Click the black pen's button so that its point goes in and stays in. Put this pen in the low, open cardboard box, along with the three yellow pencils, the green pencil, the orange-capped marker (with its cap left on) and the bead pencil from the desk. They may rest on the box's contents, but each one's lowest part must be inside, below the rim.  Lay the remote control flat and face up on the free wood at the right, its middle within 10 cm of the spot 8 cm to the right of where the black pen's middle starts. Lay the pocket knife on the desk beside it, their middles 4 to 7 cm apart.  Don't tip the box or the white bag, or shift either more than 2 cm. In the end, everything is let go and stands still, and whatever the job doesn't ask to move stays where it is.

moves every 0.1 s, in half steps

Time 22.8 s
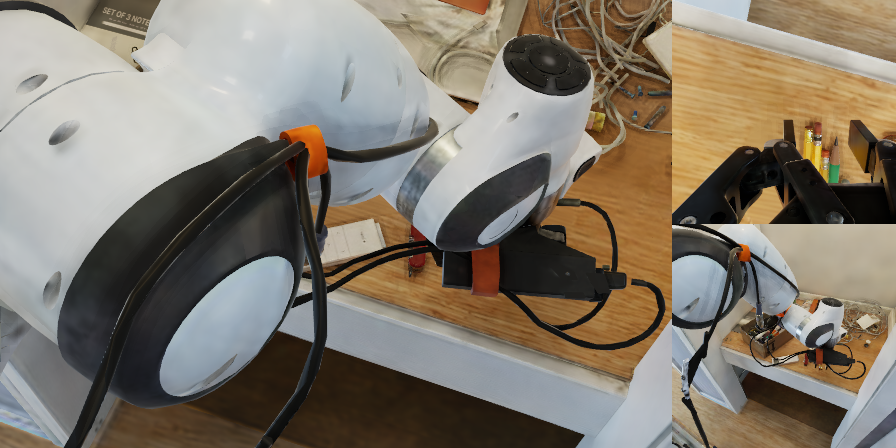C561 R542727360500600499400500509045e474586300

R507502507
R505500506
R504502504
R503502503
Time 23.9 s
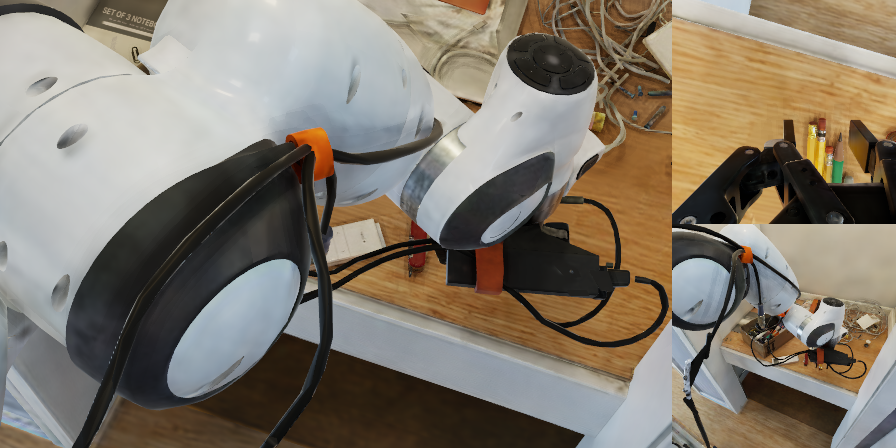C561 R543727361500600500400500509043e475587300

R508528506500496500483
R508536506500498500486
R507538505500498500495
R506532503
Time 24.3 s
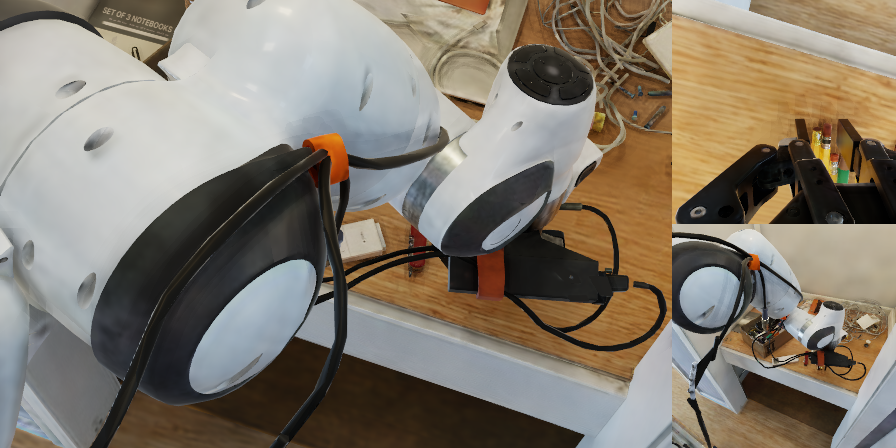C561 R543731361499600499400499507027e476590302

R504524504
R504516504
R503512503
R503508503
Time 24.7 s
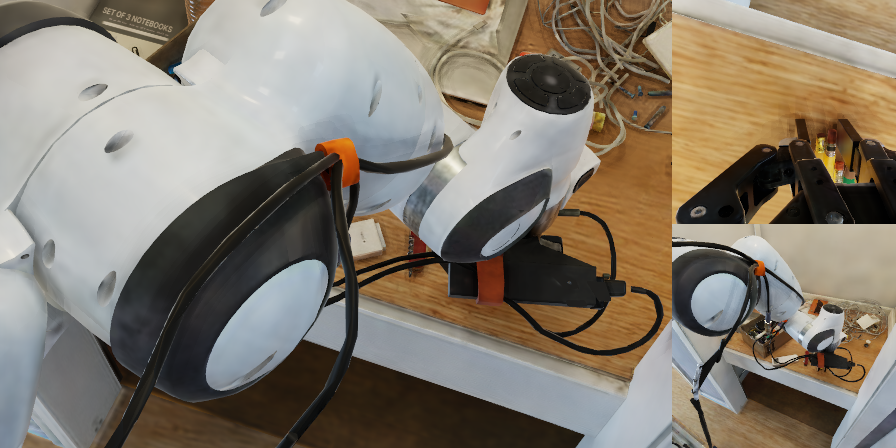C561 R543734361499600499400499507027e477592303

R501508501
R502504509
R502504514
R503504516
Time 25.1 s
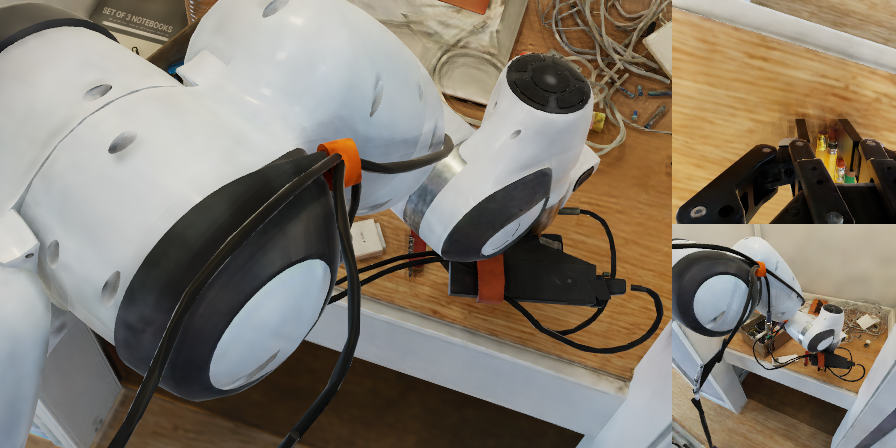C561 R544734362499600500400499507027e478592303

R500504518
R498504518
R496504514
R495504507
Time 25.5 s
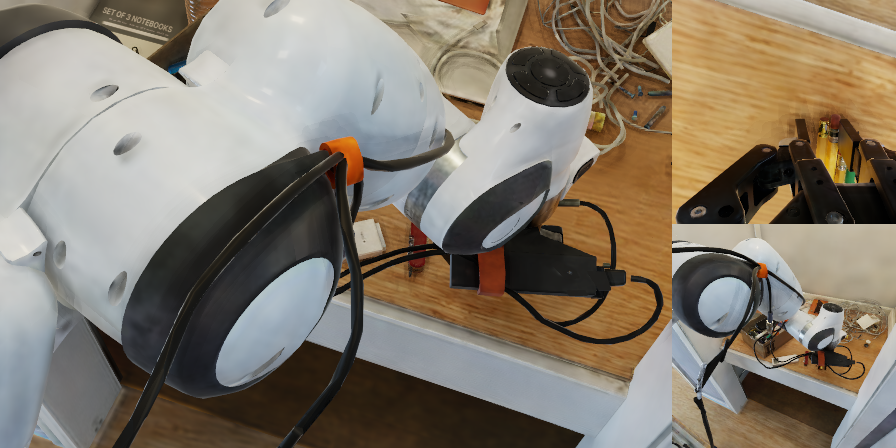C561 R544734365500600501400500506027e478593304

R493504501
R493504498
R493504498
R493504498
R493504498
R493504498
R493504498
R493504498
R493504498
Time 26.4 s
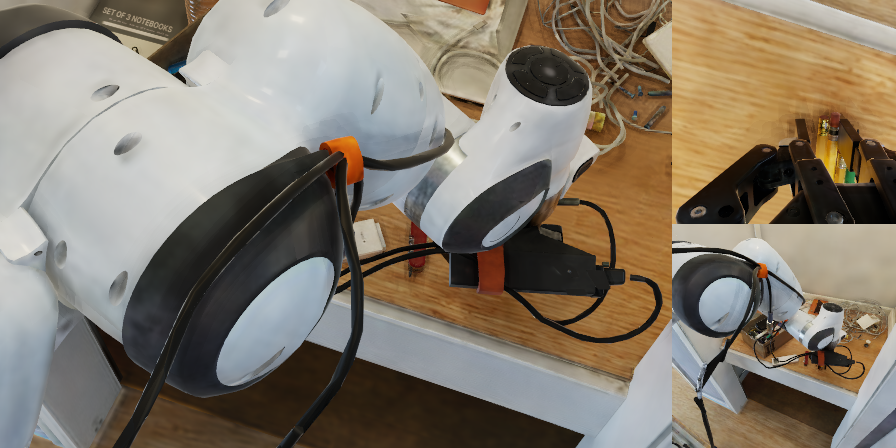C561 R544734365500600501400500507027e478593304

R493504498
R494504497
R496504496
R497504497499500499473
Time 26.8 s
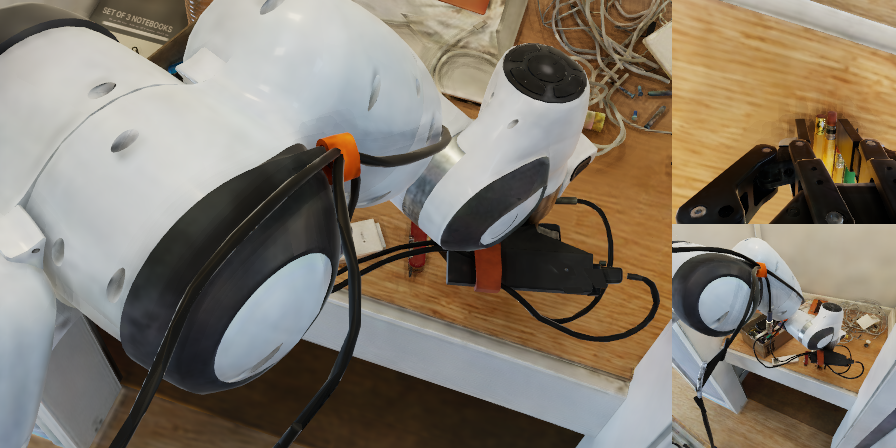C561 R543734365500600500400500507026e477593304

R499502496499500499473
R499502496500500500476
R497502494500500500485
R497502494500500500486
R497502494500500500486
R497478494
R497456494
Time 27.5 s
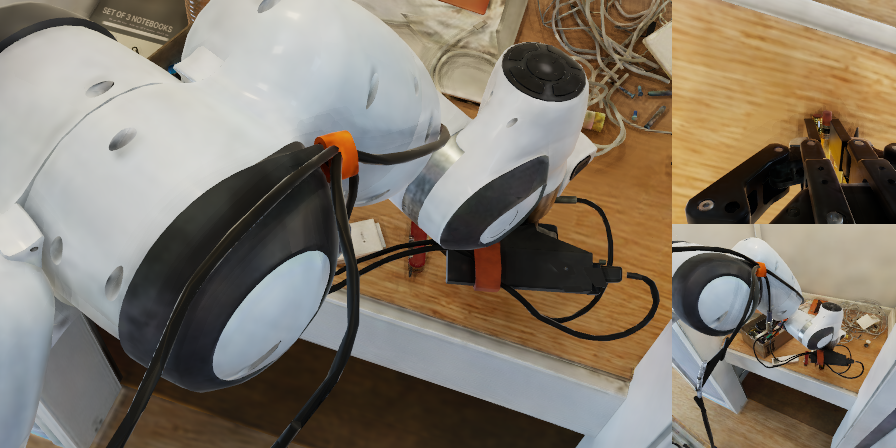C561 R543734365500600500400500507014e477593304

R479420500500504500490
R463384507500508500490
R431368516501516499490
R404368519500522497490
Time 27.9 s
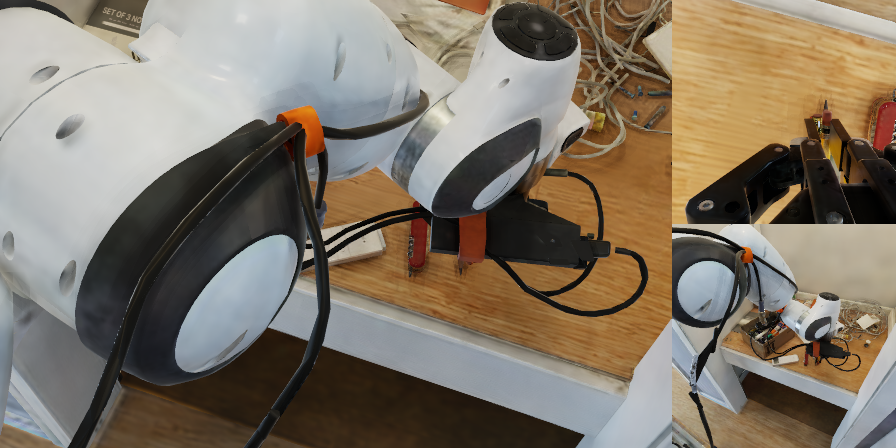C561 R538724370498600500401498512014e472588303

R382378518500526497490
R373388515500526497490
R375394511500528497490
R382396507499528496490
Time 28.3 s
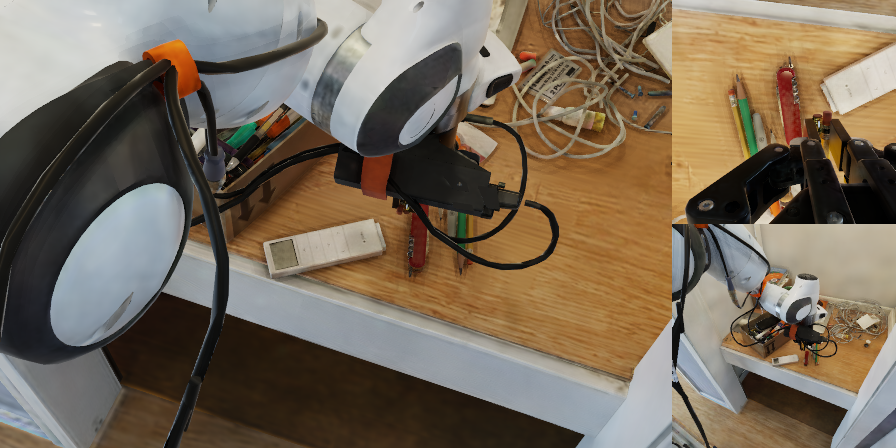C561 R518712377498600500404498526014e461578299

R385402507499528496490
R385408510500528494490
R380424514500526494490
R375438516500524494490
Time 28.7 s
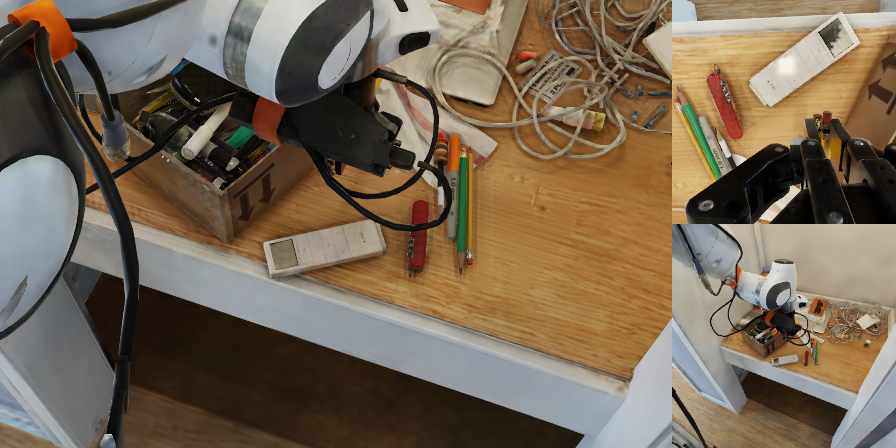C561 R499702382498600499408499540014e452572296

R372456519502524496490
R371470522502522496490
R376480523502522496490
R383488525502522496490
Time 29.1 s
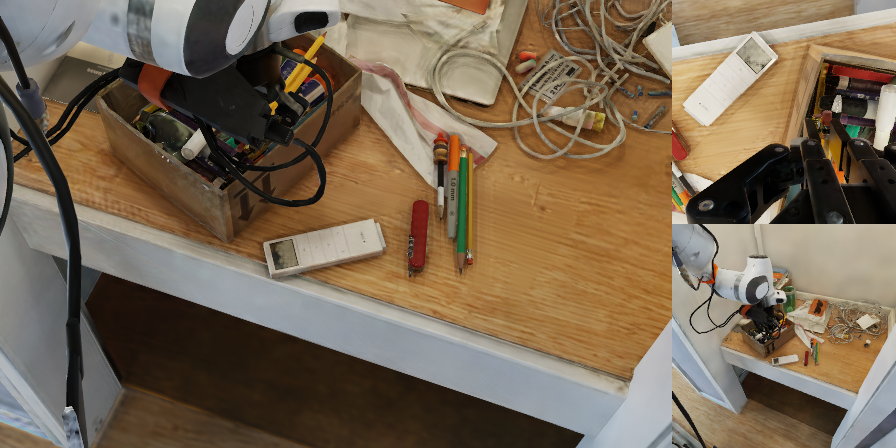C561 R477701388498600498414499551014e445570295

R417510516503516494490
R449532509503510494490
R487552501506504495490
R511564501506502495490
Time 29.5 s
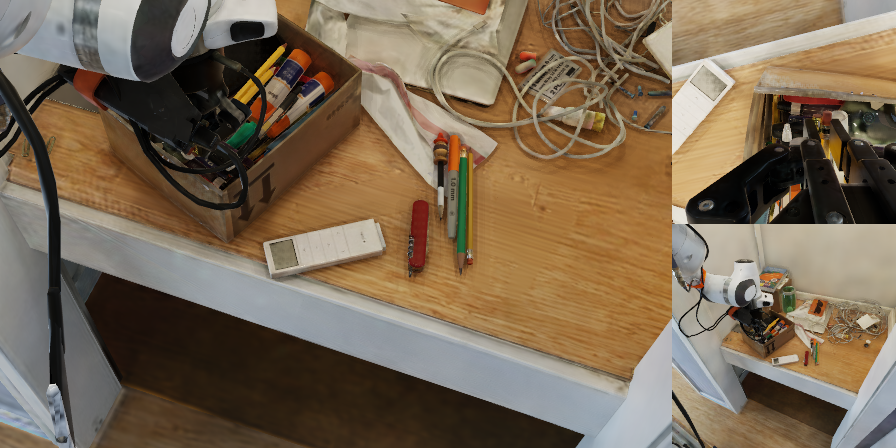C561 R466706389498600497417500556014e442571298

R520558501506500495490
R520546504506500495490
R519522507507500496490
R518502508507500496490
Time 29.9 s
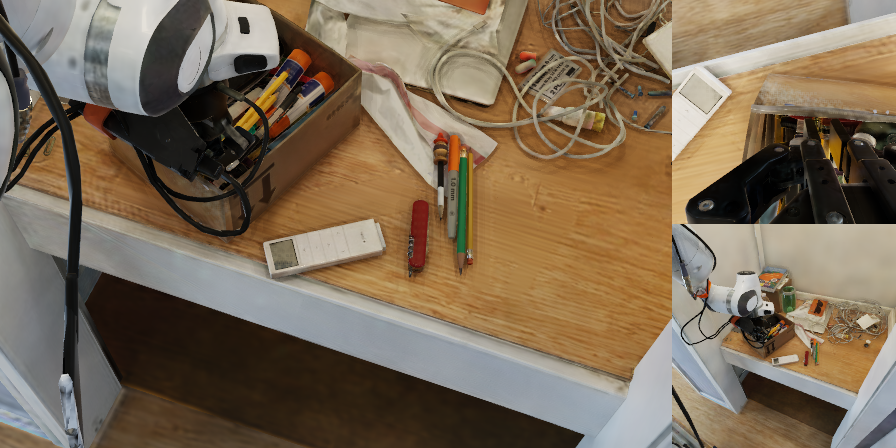C561 R466715388499600497417500556014e443574302

R518490508506498497490
R517486507506498497490
R517486507506498497490
R517486507506498497490
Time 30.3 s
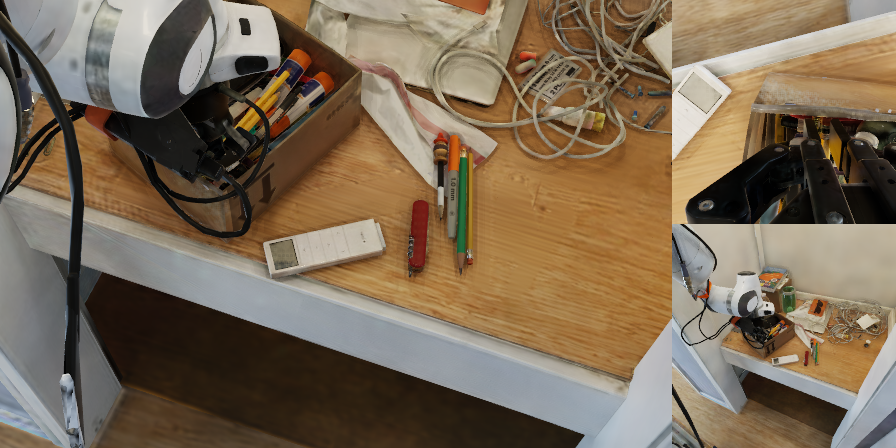C561 R467715389499600498417500556014e443575302

R515486505506498497490
R508486503
R501488501
R496490498
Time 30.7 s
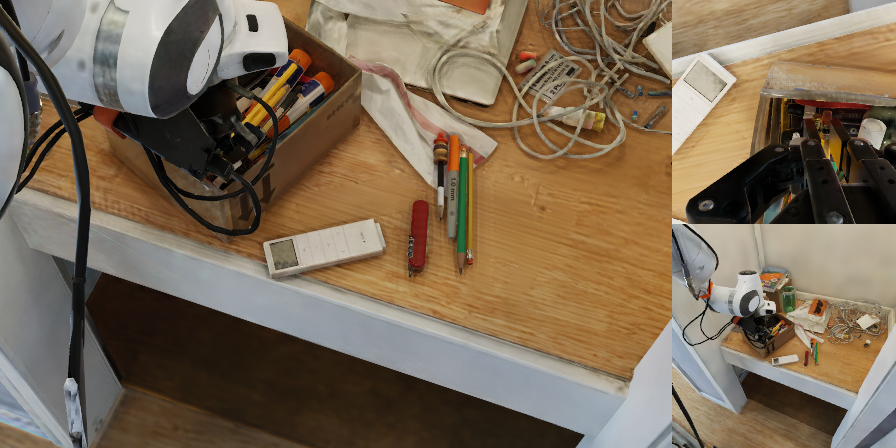C561 R469714390500600500417500556014e444574302

R496494496
R497498494
R499500493
R500500494
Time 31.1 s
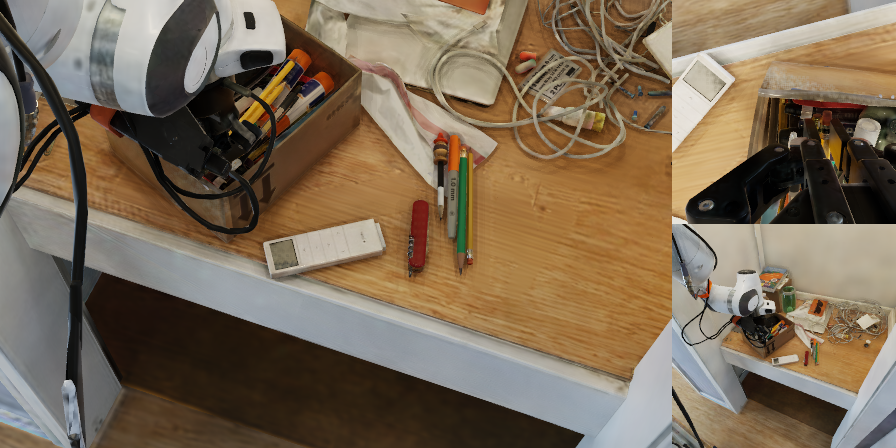C561 R469713390500600500417500556014e444574301

hold
hold
hold
R500500500500500500514
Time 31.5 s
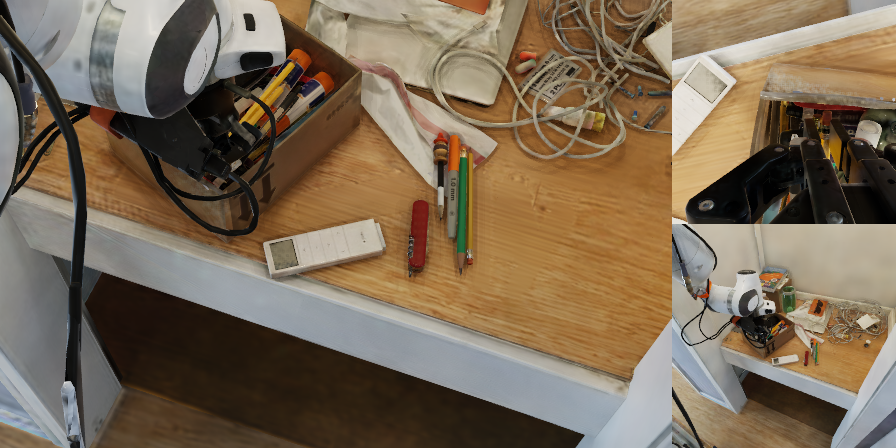C561 R469713389500600500417500556014e444574301

R500500500500500500513
R500500500500500500513
R500500500500500500505
R500476500
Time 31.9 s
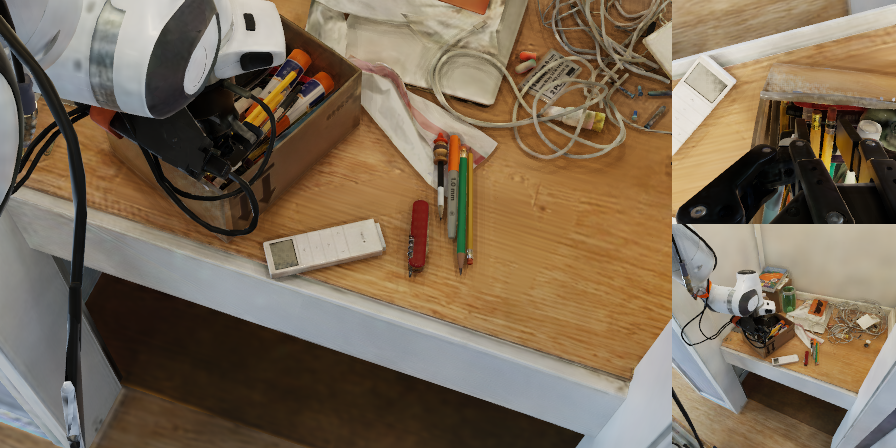C561 R469713389500600500417500556027e444573300

R500452500
R522420494500496500506
R542398484497492500506
R586418470496482501500
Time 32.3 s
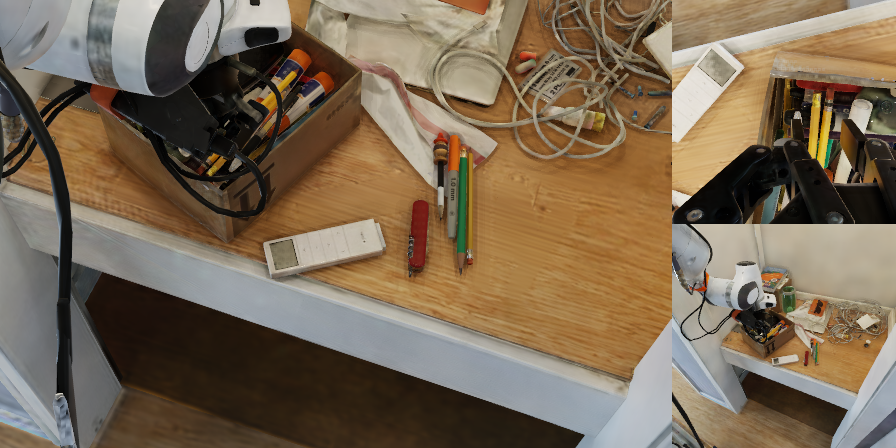C561 R472704390500600502416499554033e444570296

R621448461496476501500
R645484458496472501500
R654508458496470501500
R649526465496468501500
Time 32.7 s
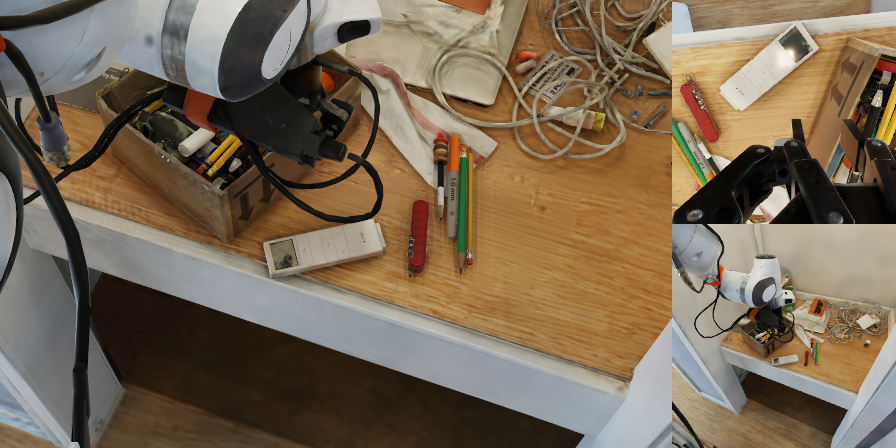C561 R493698382501600502409500542033e449569291

R646538473494468503500
R641554480496468504500
R641568486496468504500
R641576489497470503500
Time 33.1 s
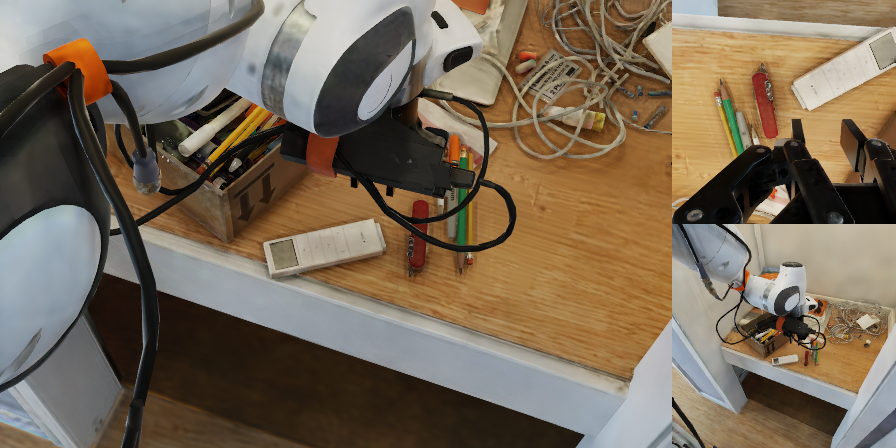C561 R514704374501600500404501526033e457572293

R642582493498470504500
R632584500500472503500
R622584503501472504500
R587590513503480503500
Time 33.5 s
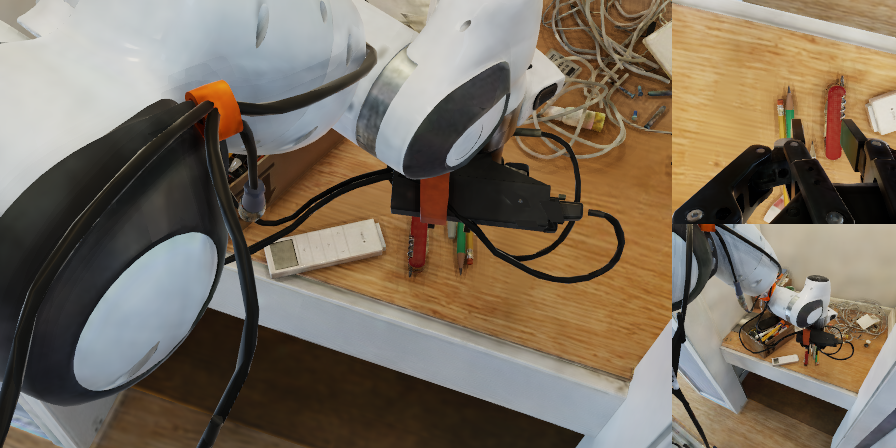C561 R534713369501600498401501512033e467580298

R557594521503488503500
R527592530503496503500
R511586533
R505562533
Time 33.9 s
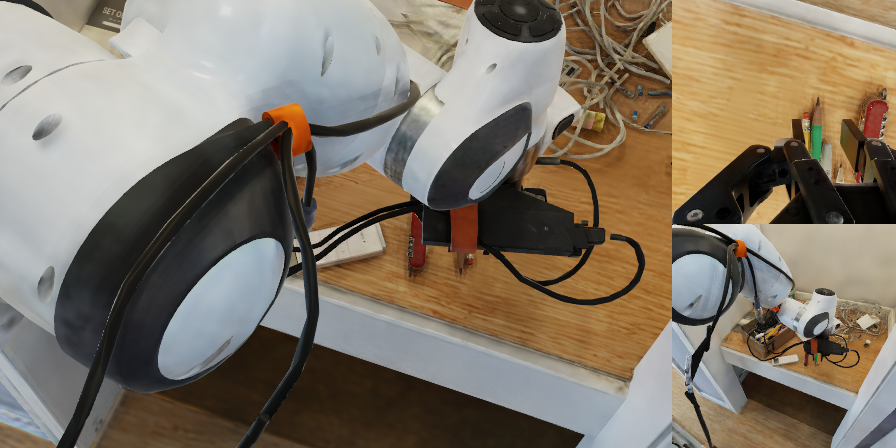C561 R538724369501600498400501509033e472586301

R506540527
R509524525
R507514523
R506514522
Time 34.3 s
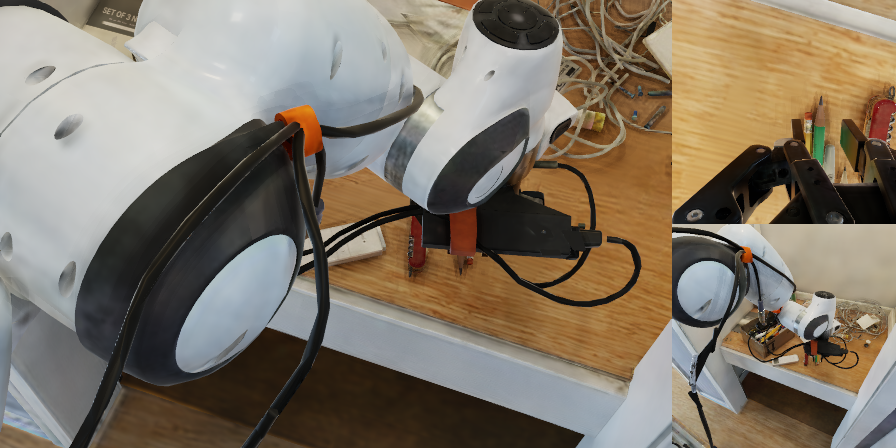C561 R538726370501600498400501509033e473589303

R503514519
R503516516
R504514510
R503508506
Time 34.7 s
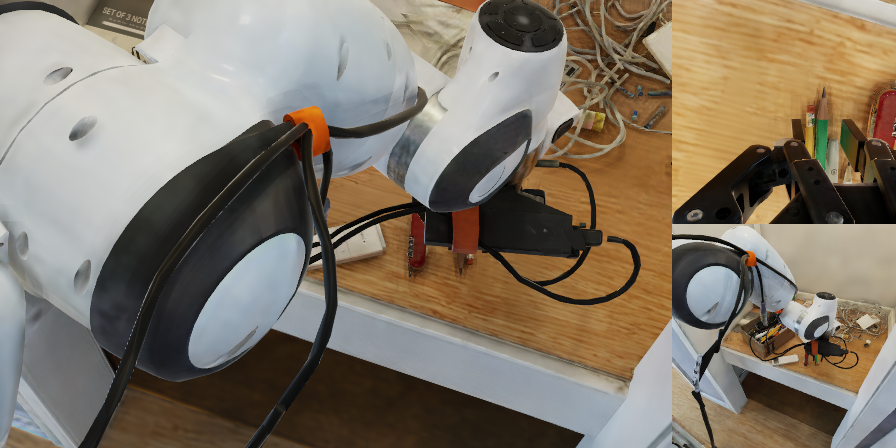C561 R539728372500600500400500509033e474590304

hold
hold
R497496497
R497496497
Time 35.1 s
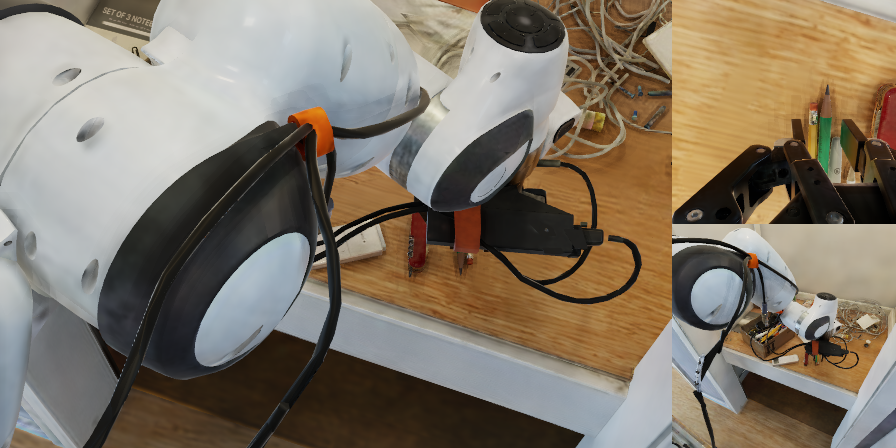C561 R539729372500600500400500509033e475591304

R496496496
R496496496
R496496496
R496496496
R496496496
R496496496
R496496496
R496496496
R496496496
R497496497
R497498497
R497498497
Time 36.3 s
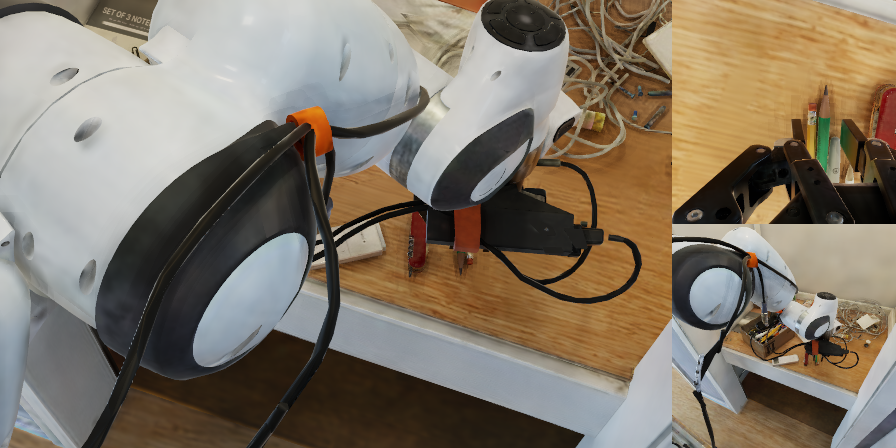C561 R539728372500600500400500509033e474591304

hold
hold
hold
hold
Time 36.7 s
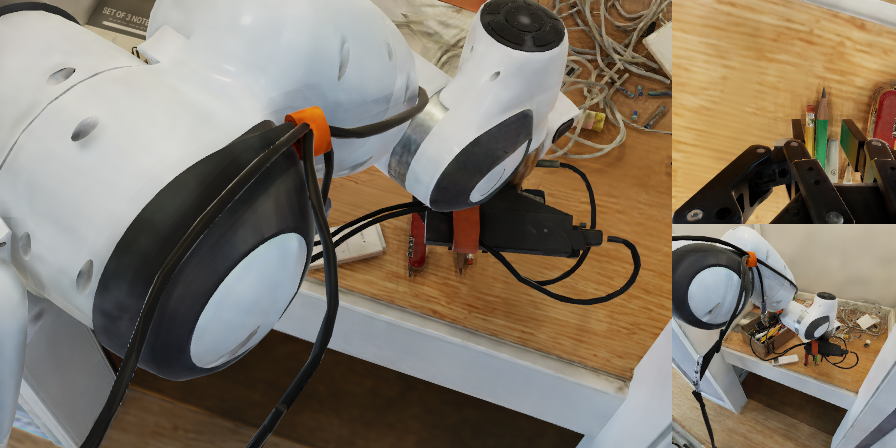C561 R539728372500600499400500509033e474591304

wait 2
R503512503
R503522506
R504526507
R505532509
R507536507
R509534510
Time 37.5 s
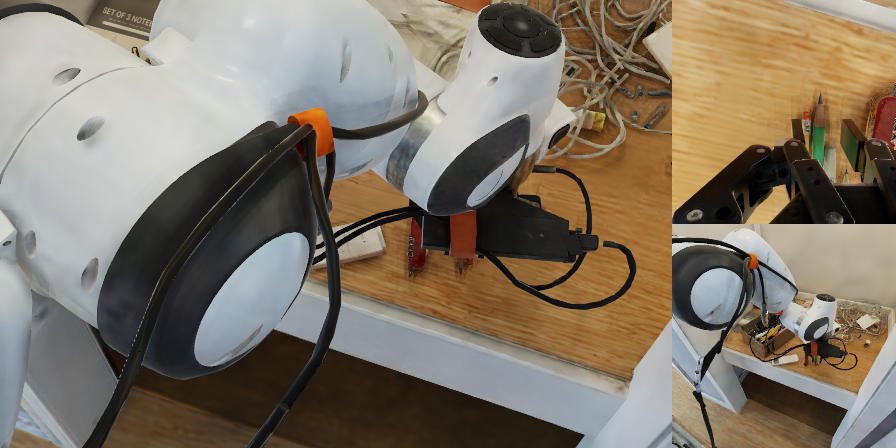C561 R538730371499600498400499509033e475591305

R511530512
R513528515
R513526515
R513526515
